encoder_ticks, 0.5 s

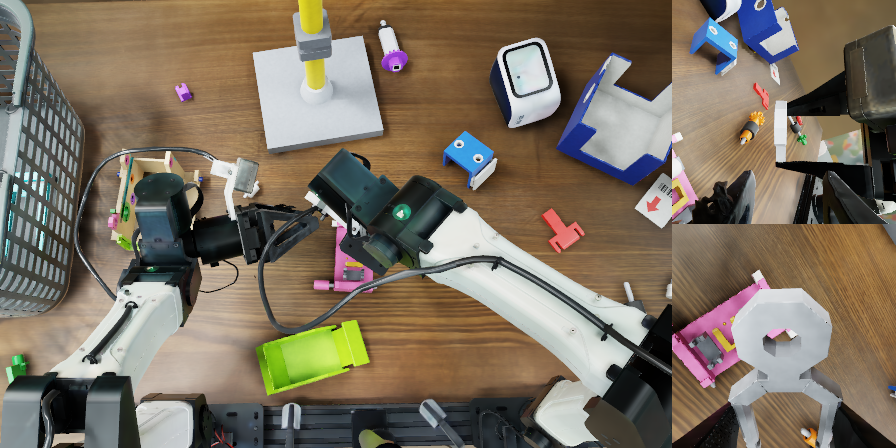R joints 47 95 77 -59 12 -10, 265 -19 151, 31 2 -95, 79 -56 24, 48. L joints -2 80 26 21 72 -31, 268 80 175, 25 -96 -15, -43 -25 87, 34. Camera 44 41 903, 29 0 -96, -2 -100 0
2588,3130,2922,1381,2189,1932,48,2029,2954,2343,2284,2863,1695,34

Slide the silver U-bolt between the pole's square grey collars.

2588,3130,2923,1381,2189,1932,4,1992,2982,2313,2432,2823,1613,34
